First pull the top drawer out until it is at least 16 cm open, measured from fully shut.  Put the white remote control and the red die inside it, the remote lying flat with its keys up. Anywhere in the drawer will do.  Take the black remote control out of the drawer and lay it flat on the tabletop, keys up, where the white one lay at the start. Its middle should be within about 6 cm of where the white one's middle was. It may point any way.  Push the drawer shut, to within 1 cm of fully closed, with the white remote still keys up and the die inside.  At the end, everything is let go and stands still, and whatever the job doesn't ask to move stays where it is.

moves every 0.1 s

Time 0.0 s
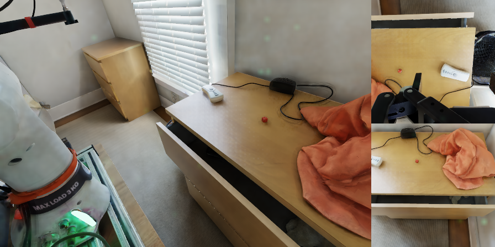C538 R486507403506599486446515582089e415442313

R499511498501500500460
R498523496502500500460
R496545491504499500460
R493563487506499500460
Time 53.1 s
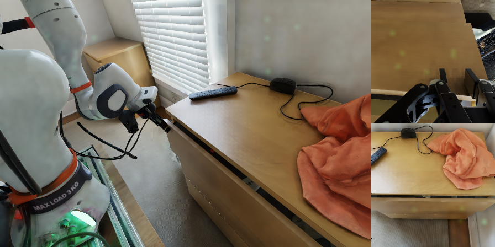C538 R465627402537592514444510582031e412473373

R524493522504501496500
R518493518503500497500
R514493515503500497500
R511493513502500498500
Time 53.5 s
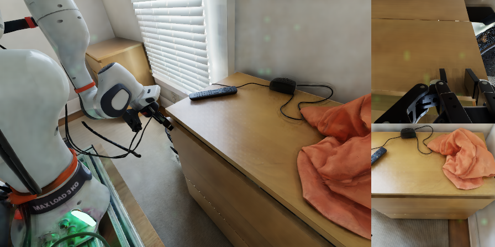C538 R468627404539591515444510583031e412474374

R510493512502500498500
R509493512
R509493512
R509493511
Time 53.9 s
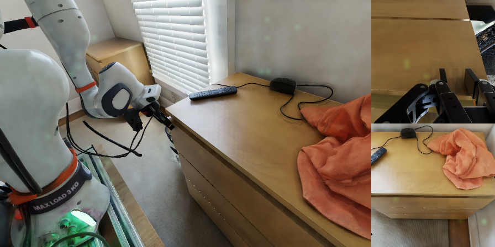C538 R469627406539591515445510583031e412474374

R507494509
R503496506
R500499502
R500499502
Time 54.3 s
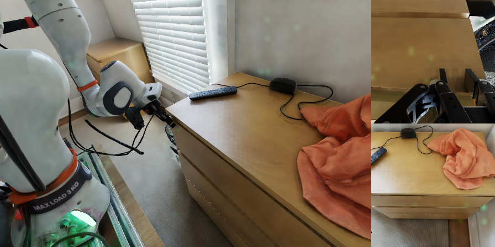C538 R471626407540590516445510583031e411474374

R500499502
R500499502
R500499502
R500499502
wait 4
R494493498501499501500
R489487494502499502500
R482471489503499505540
R475456483503499508540
R473446480503499510540
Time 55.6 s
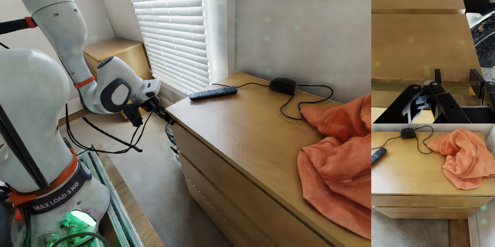C538 R470620408539590519445507583048e412469369

R471442477502499511540
R471451476501499511536
R472463476500499511526
R473480477499499509516
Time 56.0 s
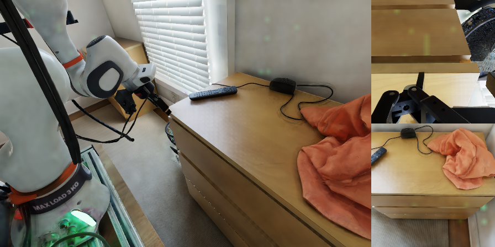C538 R468605407534591522444501583085e412456355

R477493478498499507507
R481500479497500505500
R484504481497500504500
R485504482497500504500
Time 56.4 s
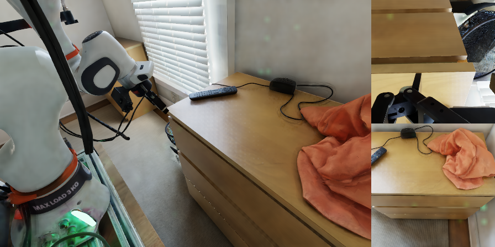C538 R466603405532592523444499583089e413453351

R486505483497499504500
R488503486498499503500
R490501492
R493500497
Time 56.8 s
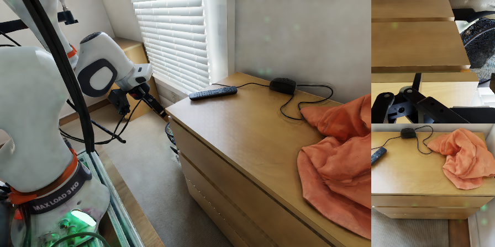C538 R463604402530593521444500583089e413453349

R495500500
hold
hold
R503501501
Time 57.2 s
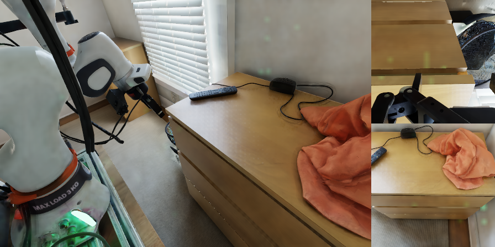C538 R462604401529593521443499582089e414452348

R503501501
R503501501
R503501501
R503501501
R503500501
R503500501
R502500502
R502500502
R502500501
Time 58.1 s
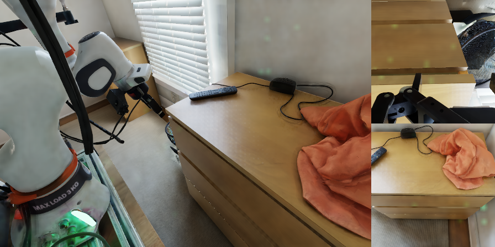C538 R462604402529593521444499583089e414452348

hold
hold
hold
hold
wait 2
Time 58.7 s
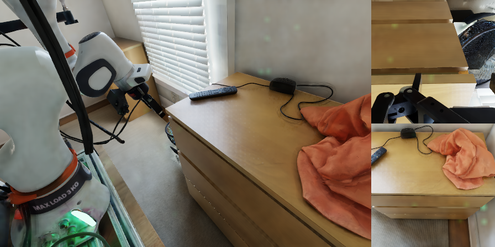C538 R462604402529593521443499582089e413452349

hold
hold
hold
hold
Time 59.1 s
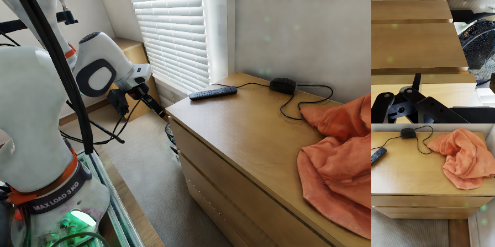C538 R462604402529593521443499582089e413452349

done
